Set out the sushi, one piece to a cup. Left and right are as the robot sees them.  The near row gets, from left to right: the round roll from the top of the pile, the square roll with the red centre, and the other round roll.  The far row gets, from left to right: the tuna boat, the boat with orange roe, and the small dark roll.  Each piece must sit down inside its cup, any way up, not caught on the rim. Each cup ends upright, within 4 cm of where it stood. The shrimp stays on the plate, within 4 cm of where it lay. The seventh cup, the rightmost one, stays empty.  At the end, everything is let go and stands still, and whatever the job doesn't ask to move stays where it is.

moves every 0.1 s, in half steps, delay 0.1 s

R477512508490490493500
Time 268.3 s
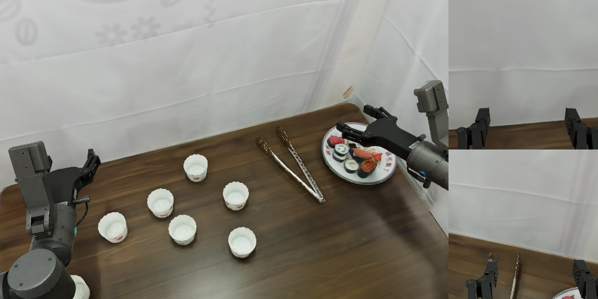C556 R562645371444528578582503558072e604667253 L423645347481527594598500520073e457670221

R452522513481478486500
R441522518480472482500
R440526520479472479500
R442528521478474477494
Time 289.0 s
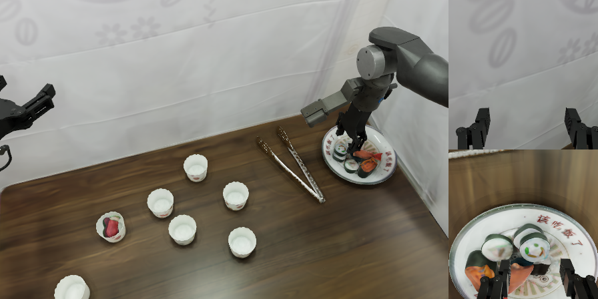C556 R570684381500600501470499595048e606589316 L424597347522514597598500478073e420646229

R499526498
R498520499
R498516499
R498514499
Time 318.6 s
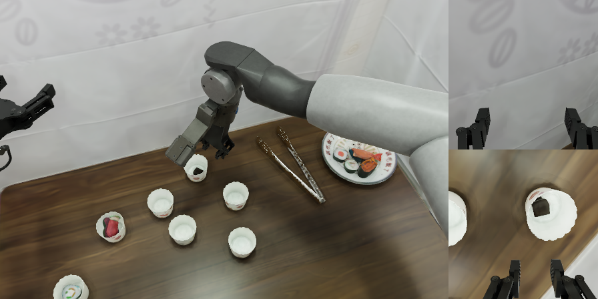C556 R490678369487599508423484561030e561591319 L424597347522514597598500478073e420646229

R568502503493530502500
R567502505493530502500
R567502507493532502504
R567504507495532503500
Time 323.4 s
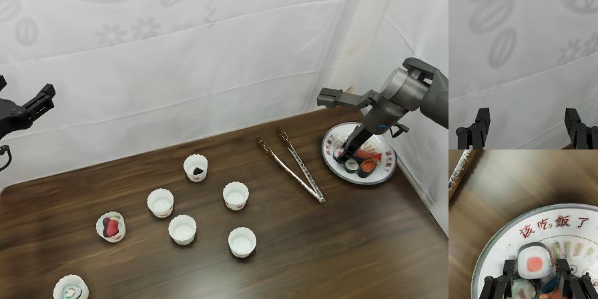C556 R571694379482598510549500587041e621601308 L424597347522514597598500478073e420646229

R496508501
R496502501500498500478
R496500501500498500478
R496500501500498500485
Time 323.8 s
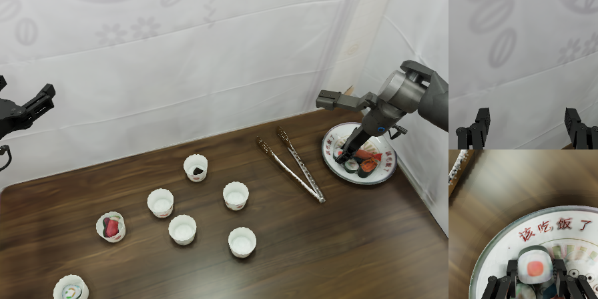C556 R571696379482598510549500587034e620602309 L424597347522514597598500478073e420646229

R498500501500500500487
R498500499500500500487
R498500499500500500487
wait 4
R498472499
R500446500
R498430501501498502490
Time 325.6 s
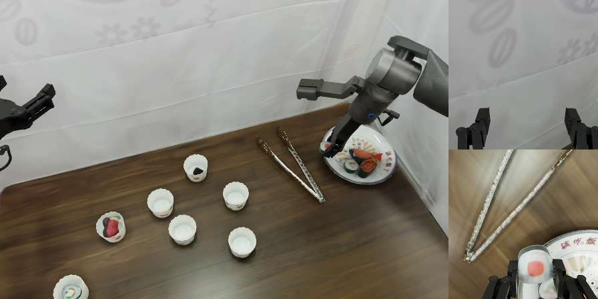C556 R556677371481598508537500593033e619594309 L424597347522514597598500478073e420646229

R438502463500484500490
R437500465500484500490
R439500466500484500490
R439500466500484500490
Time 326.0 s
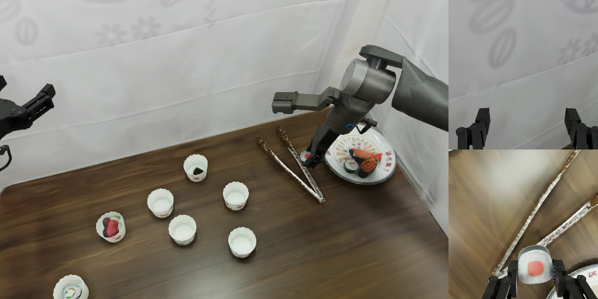C556 R543677364481598506527500596033e615595312 L424597347522514597598500478073e420646229

R439500466498486499490
R437500465500486500490
R437500467500484500490
R437502465500484500490e458484517
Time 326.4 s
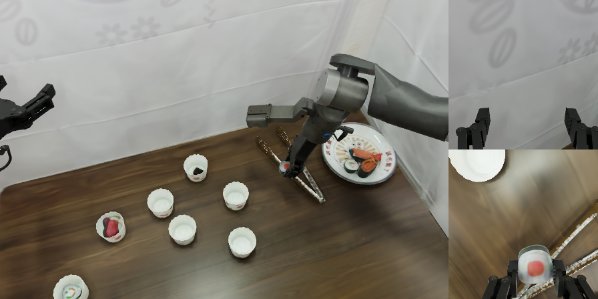C556 R531677357481598504516500599033e609595315 L424597347522514597598500478073e420646229

R437500465500484500490e456482516
R442500469501484498490
R441502468501486498490
R441502468501486498490
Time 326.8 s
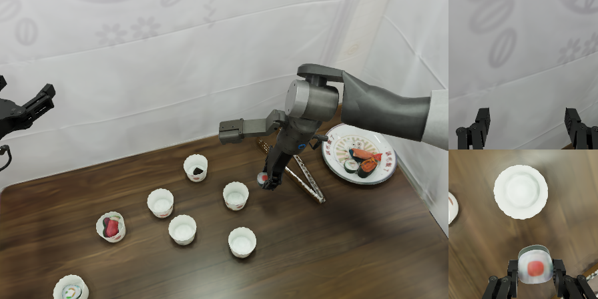C556 R518678350481598501505500600033e600593318 L424597347522514597598500478073e420646229

R439500466500486500490
R439500466500486500490
R439500468500484500490e443482508
R439500468500484500490e440478505
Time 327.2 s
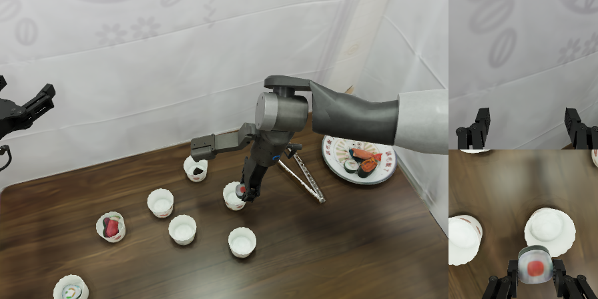C556 R505678342481598499495500600033e591593321 L424597347522514597598500478073e420646229

R443500473502486499490
R442502471501486498490
R442502471500486500490
R463500483500492500490
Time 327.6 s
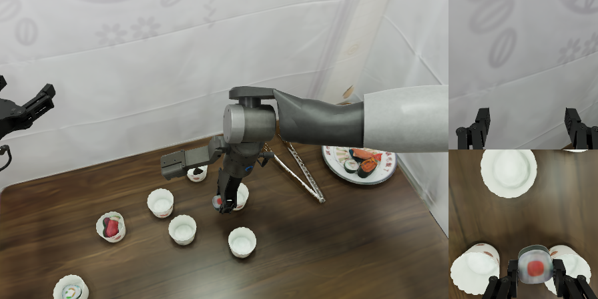C556 R493678336482598497484500599033e579590321 L424597347522514597598500478073e420646229

R471500485500494500490e466482496
R467500484500492500490e462478493
R470500487502492499490
R478500491502494501490
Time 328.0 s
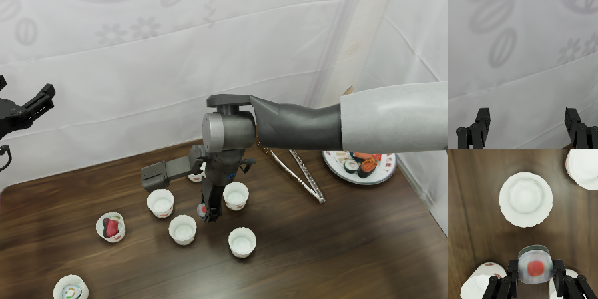C556 R486678332482598496478500598033e572588321 L424597347522514597598500478073e420646229

R487500496
R488500497
R487500494500498500490e479482494
R486500492e475478493
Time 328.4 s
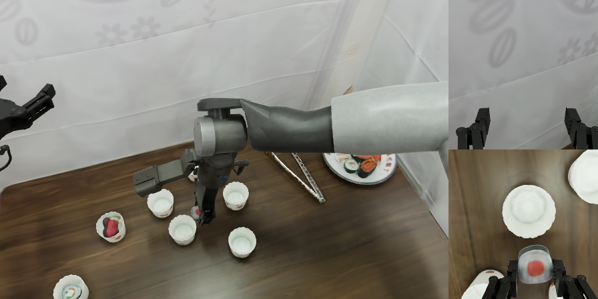C556 R483678330482598496476500597033e568587320 L424597347522514597598500478073e420646229

R491500502502496499490
R491500502
R488500497500496500490
R490500497
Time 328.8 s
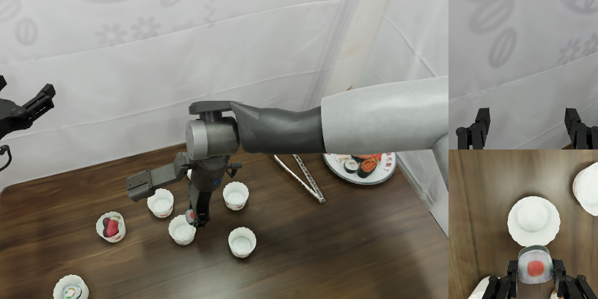C556 R480678329483598495473500596033e565585319 L424597347522514597598500478073e420646229

R496500501
hold
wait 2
R486510498
R474520495
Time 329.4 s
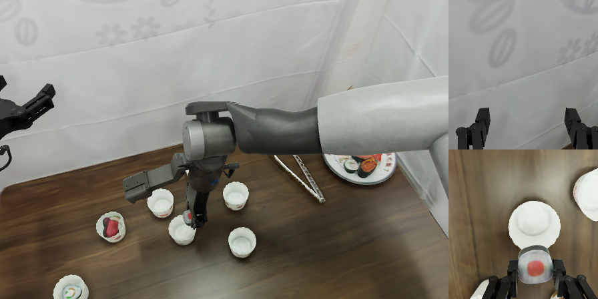C556 R479678328482598495473500596033e563585319 L424597347522514597598500478073e420646229

R477518493
R485518496
R488518499
R488518497
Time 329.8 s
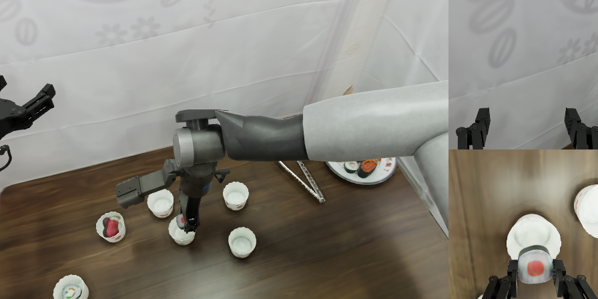C556 R475682327483598496472500596033e559587318 L424597347522514597598500478073e420646229

R492514500501500498490
R496514501
R498514499
R500516500
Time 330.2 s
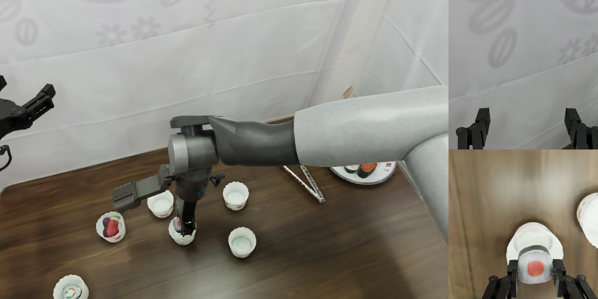C556 R474685327483599496472500596033e557589318 L424597347522514597598500478073e420646229

R500516500
R501510502
R501504502500500500514
R499500502500500500508
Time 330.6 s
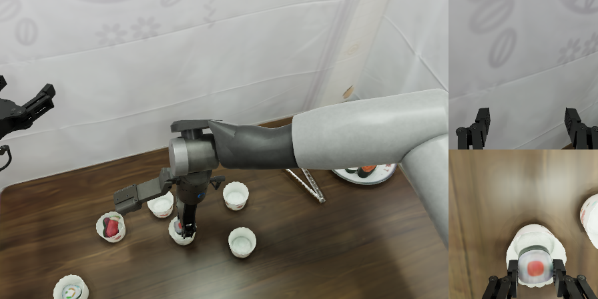C556 R474687327484599496472500596034e556591318 L424597347522514597598500478073e420646229

R500500500500500500505
hold
hold
hold
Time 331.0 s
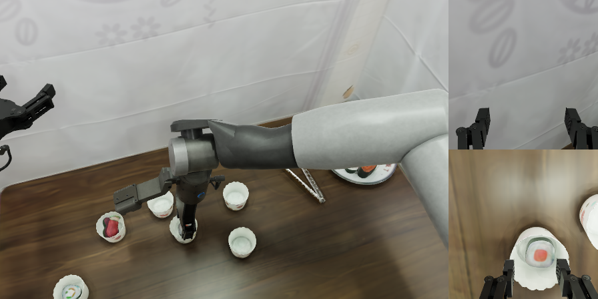C556 R474687327484599495472500596041e557590318 L424597347522514597598500478073e420646229

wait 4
R502474501
R506446502
R521442512
R540454520500502500500
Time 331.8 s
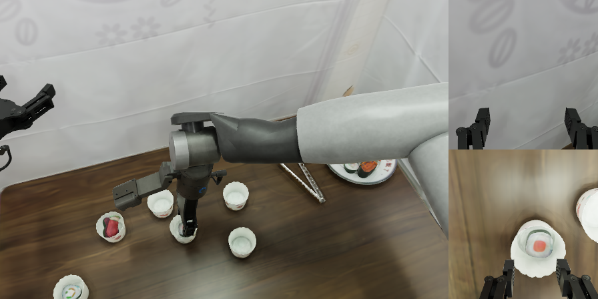C556 R475681327484599495472500596041e559587318 L424597347522514597598500478073e420646229

R557478527499502498500
R562494529499502496500
R567504528
R565502527499502496500
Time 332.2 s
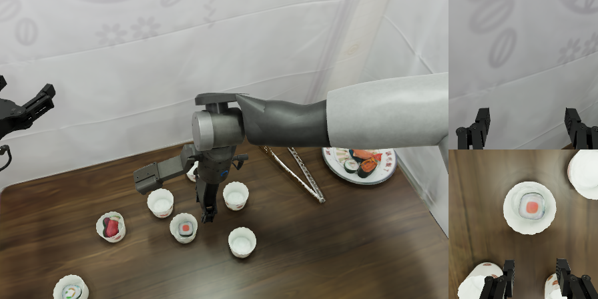C556 R486678333485599495473501596041e567582319 L424597347522514597598500478073e420646229

R567502528
R564502529499500496500
R567502528
R565502527499502496500
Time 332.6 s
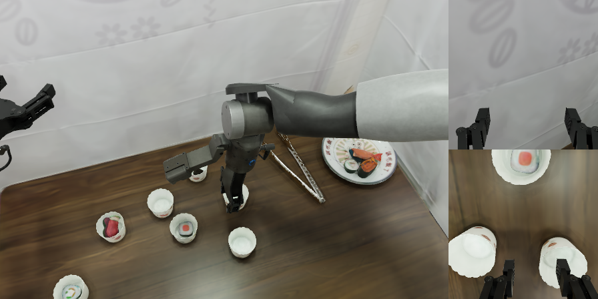C556 R499678338488599495474502597041e576580319 L424597347522514597598500478073e420646229

R567502528
R565502527499502496500
R566502530
R564502529499502496500e544508498
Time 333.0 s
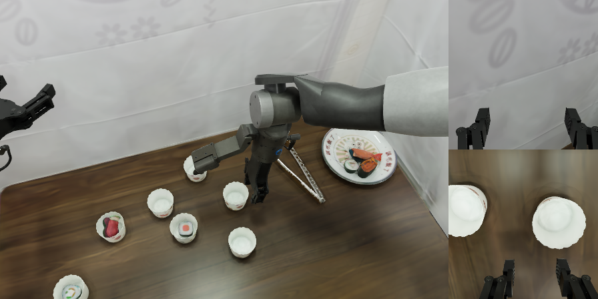C556 R512679344490599495475503597041e584579319 L424597347522514597598500478073e420646229

R567504528e547514497
R560504524497502497500
R562502524
R566500532499504498500
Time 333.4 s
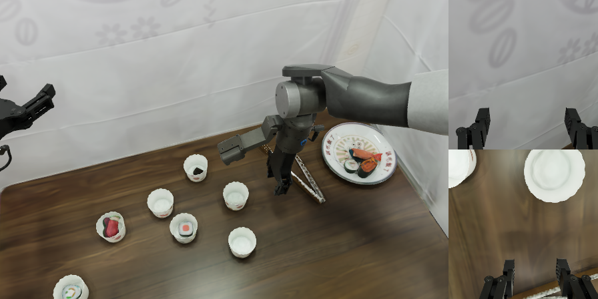C556 R525680350493600494475504597041e592580318 L424597347522514597598500478073e420646229

R568502532499504496504e542514493
R566502530e542520493
R559502526498502499500
R561502528499502498500
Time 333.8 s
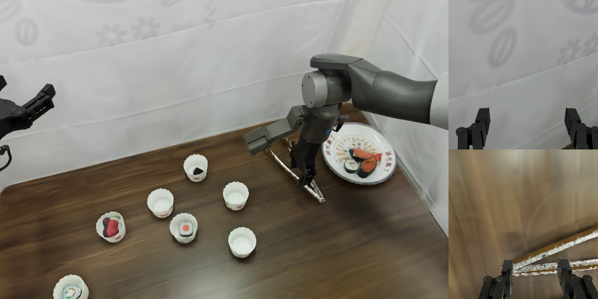C556 R540680356495600493477505597044e600582316 L424597347522514597598500478073e420646229

R564502529
R566502530499504496500
R566502530e527516493
R566502530499504496500e527520493
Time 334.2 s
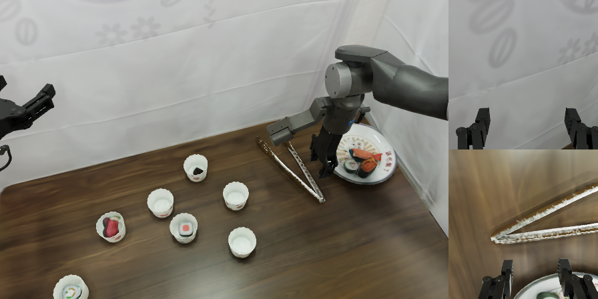C556 R552681361498600493478506597044e605582315 L424597347522514597598500478073e420646229

R561502528
R557500527
R539502518
R533502514499502498500
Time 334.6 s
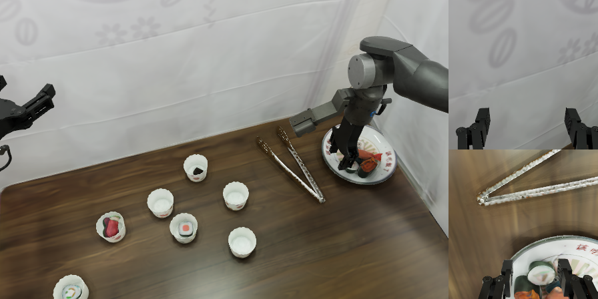C556 R564681367499600493479507598044e609585314 L424597347522514597598500478073e420646229

R533502514
R535502514499502496500
R530502511
R515502504
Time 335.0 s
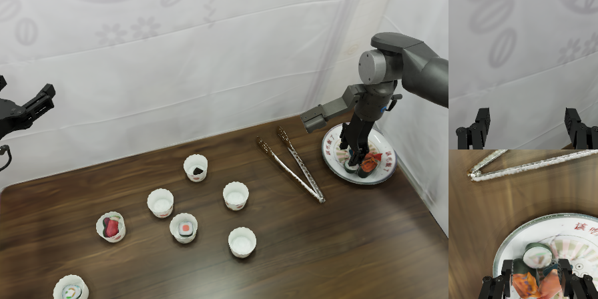C556 R570681370500600492480508598044e610585313 L424597347522514597598500478073e420646229

R513502504
R513500504
R517500507
R515502506
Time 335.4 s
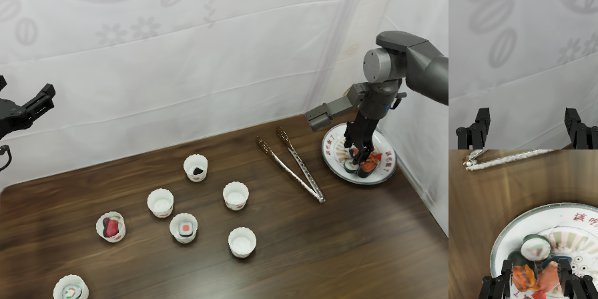C556 R573682371501600492480508598044e610586313 L424597347522514597598500478073e420646229

R515502504
R516502503
R512500503
R506500502
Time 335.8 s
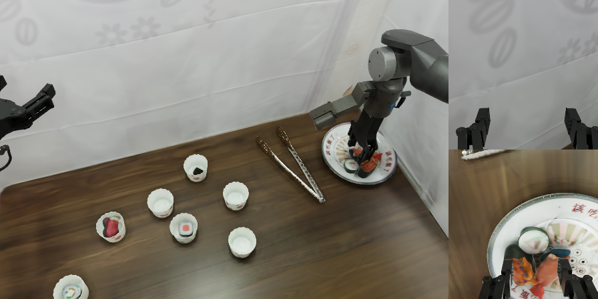C556 R575682372501600492480508598044e611586313 L424597347522514597598500478073e420646229

hold
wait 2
R499522498499500498500
R497538497
R495536494
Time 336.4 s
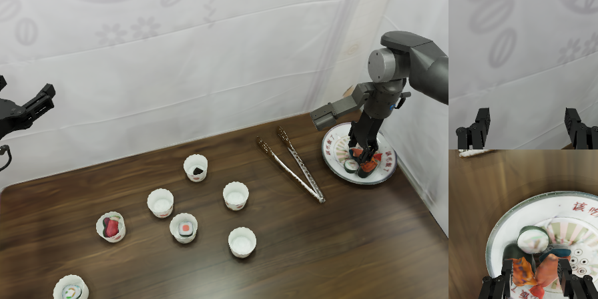C556 R576684372502600492480508598044e610587313 L424597347522514597598500478073e420646229

R497528497
R496524499
R496522499
R496516499e501520502
